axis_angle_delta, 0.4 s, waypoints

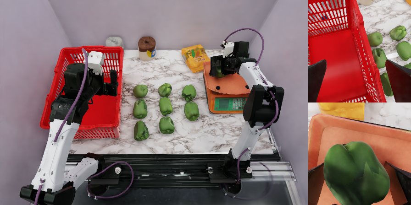R 505 -318 129, 64 17 -75, 23 -97 -2, 103. L 291 245 338, 88 -20 -44, -22 -98 0, 104. Camera -159 45 959, 49 0 -87, 0 -100 0

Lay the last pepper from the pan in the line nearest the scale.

right position: 0.0 0.1 0.0; rotation: -0.07 -0.99 0.10 0.6; gripper: 6.3
left position: 0.0 0.1 0.0; rotation: -0.94 0.05 0.35 0.1
